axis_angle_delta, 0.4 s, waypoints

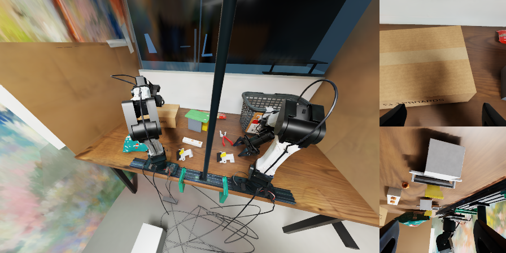R 168 -180 104, -14 68 -72, -96 -28 -8, 69. L 329 374 278, 81 1 -58, 2 -100 0, 69. Camera -296 9 621, 76 17 -63, 22 -98 0

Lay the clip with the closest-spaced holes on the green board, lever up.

right position: 0.1 -0.1 -0.5; rotation: 0.00 -0.39 0.92 33.3; gripper: 7.0
left position: 0.0 0.0 0.0; rotation: 0.54 -0.81 0.21 0.1; gripper: 7.0
